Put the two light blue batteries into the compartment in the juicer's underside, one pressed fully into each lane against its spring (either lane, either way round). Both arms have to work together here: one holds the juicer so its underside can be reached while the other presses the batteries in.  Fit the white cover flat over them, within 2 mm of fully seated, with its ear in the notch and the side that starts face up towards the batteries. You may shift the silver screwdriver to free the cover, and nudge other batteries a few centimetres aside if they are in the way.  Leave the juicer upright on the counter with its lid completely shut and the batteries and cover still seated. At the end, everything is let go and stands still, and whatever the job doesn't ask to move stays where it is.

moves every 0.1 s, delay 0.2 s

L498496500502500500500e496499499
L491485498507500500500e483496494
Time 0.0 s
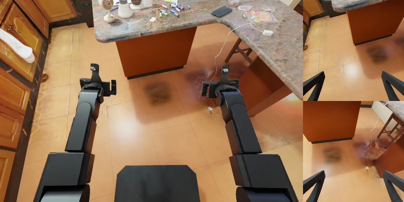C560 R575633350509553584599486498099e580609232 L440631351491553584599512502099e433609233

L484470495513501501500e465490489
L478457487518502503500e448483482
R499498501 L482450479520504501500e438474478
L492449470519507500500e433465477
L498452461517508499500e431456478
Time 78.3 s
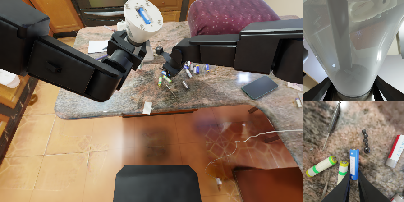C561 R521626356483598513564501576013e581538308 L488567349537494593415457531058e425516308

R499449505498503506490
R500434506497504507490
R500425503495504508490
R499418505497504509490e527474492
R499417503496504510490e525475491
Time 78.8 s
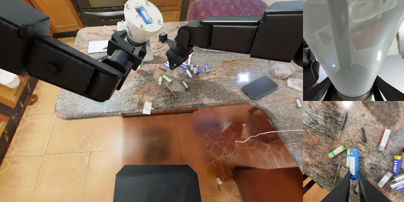C561 R522608354479598505568511572013e588529307 L488567349537494593415457531058e425516308

R495420498495504511490
R497420498497504508490
R494418497497503509490
R494419495496503509490
R486426489497504508490
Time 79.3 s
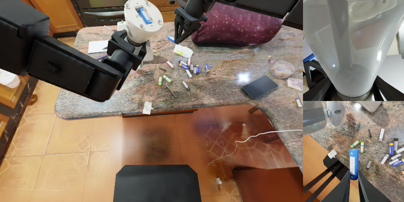C561 R522573352466594494572530563013e597516304 L488567349537494593415457531058e425516308

R478432482499503507490e500462495
R464444469500499505490e493464498
R459454465502498501490
R454473461501496501490
R455482463502494501490
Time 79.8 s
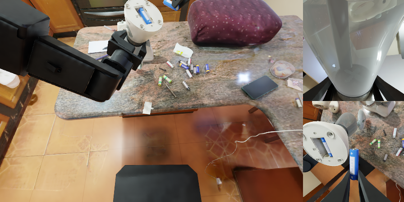C561 R516545347456589490574543552013e598503302 L488567349537494593415457531058e425516308

R473494477502495502490
R487504489503497502490
R496504496
R498503495e500509501
R499500497e500507501
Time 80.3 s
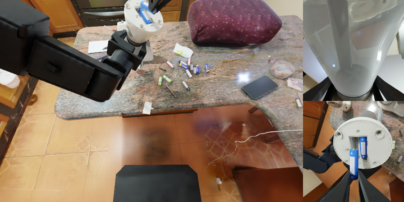C561 R500541335455589489572543554013e591499305 L488567349537494593415457531058e425516308

R497498496
R497496496
R498496497
R499497498
hold
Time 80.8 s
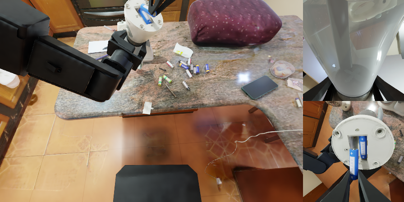C561 R500542334455589489572543555013e591501305 L488567349537494593415457531058e425516308

hold
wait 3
R498505502
R497510503500499500490
R497513504
R496514504
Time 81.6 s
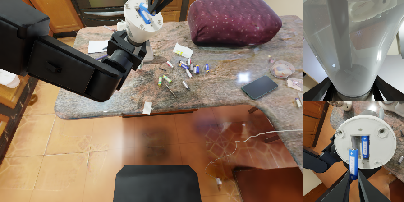C561 R500542334454588489571543555013e592501305 L488567349537494593415457531058e425516308

R495512505
R496512506
R497514508
R497516507
R497514505
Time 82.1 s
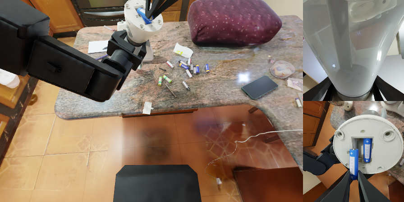C561 R498545334454588489570544557013e591504306 L488567349537495593415457531058e425516308

R498511502
R498507503
R498506503
R498506503
R498506503
R499505502
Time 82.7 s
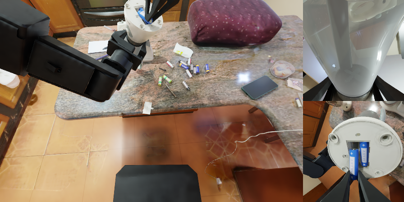C561 R498547335454588489570544556013e590505306 L488567349537494593415457531058e425516308

R500504501
R500503501
R501502501
hold
hold
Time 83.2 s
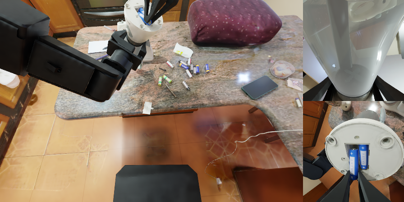C561 R497548336455588489571544556013e589505307 L488567349537494593415457531058e425516308

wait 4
R499500503
R497499506
R495498507501500501490
R494497508
R495498507502501502490
R495498507503502502490
R497500505505502504490
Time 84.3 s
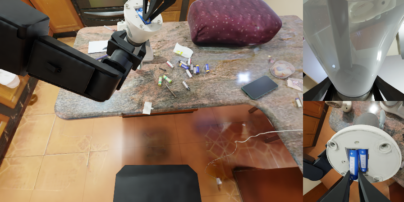C561 R496548337454588488570544556013e588505307 L488567349537495593415457531058e425516308

R497501503506502505490 L502501499
R499503500506502505490 L503501498
R501503499506502505490 L506500497
R501503498505501505490 L506500497
R501503499505501505490 L506500497
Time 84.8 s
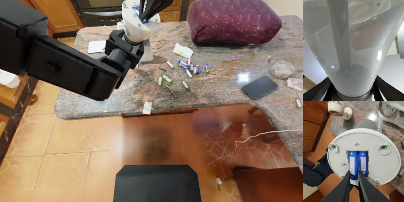C561 R494548339449586497569543558013e588507307 L486567350535494594415456529058e424516307

R502503497503501504490 L506500497
R504502495 L506500497
R503501495 L506500497
R503501496 L506500497
R502501497 L505500497
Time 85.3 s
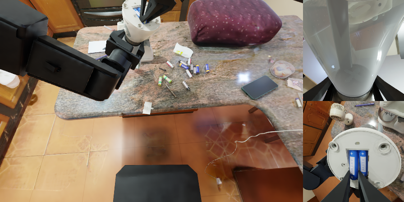C561 R494549339445583502568543560013e591510306 L486567350536495593415456530058e424516307

R502501497 L505500497
R502501498 L504500497
R501500498 L504500497
R501501498 L504500497
R501501498 L504500497
R502501498500500500521 L504500497
R501500498500500500521 L504501497
R501500497500500501517 L504501498
R502501500 L502500498
R502502500 L502500498
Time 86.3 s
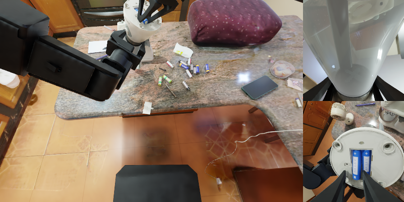C561 R494549338444583502567543560029e592510306 L487567350536495593415456530058e424516308

R502502500 L502500498
R502502500 L502500498
R502502500 L502500498
R502502500 L502500498
R503499499 L502500498
R504496499 L502500498
R506491498 L502500498
R507487498 L501500498
R507483499
R507481501
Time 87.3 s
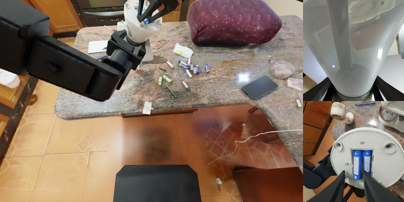C561 R495549337445583501567544560030e592510306 L488567350537495593415456531058e425516308

R506483502e506497497 L498501502
R504485502e505499498 L497502502
R501488501503500502500 L496502503
R502492500 L497502503
R502492500 L496502503
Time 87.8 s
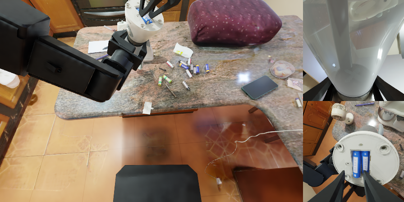C561 R496546338445583502568544559031e593509305 L489566349538494592415457532058e425516308

R502492500 L497501502
R502494499 L497501502
R501496498 L498502501
R500497498 L498501501
R500498499
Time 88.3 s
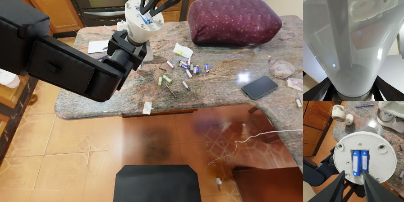C561 R496545338444583503568544559031e594509305 L489566349538494593415457532058e425516308

hold
L499502500
hold
hold
hold
hold
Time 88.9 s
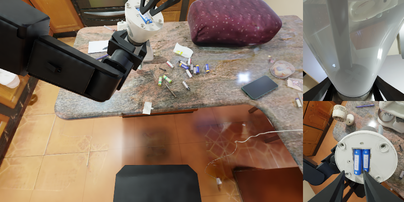C561 R496544338444583503568544559031e594509305 L489566349538494593415457532058e425515308

hold
R500501500500500500469
R500500500500500500469
R500501500500500500483
hold
hold
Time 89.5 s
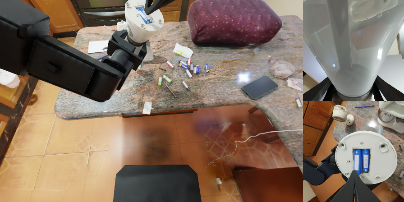C561 R496544338444583503568544559000e594509305 L489566349538494593415457532058e425515308

hold
R499503502
R498506504
R498509504
R497512503
R496514503
R496515504
R496518504497501499500
